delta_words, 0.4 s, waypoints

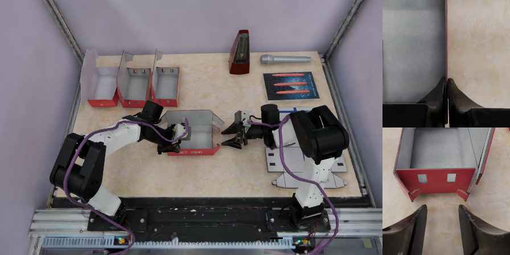R 96 930 470, -98 20 6, 5 -3 100, 41. L -82 910 414, 71 70 -2, 0 -3 -100, 2. Camera 969, -3 87 49, 100 4 0

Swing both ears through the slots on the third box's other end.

R right 1 down 2 near 6 tipnear 2 ccw 1 L right 0 tipaway 0 close 2
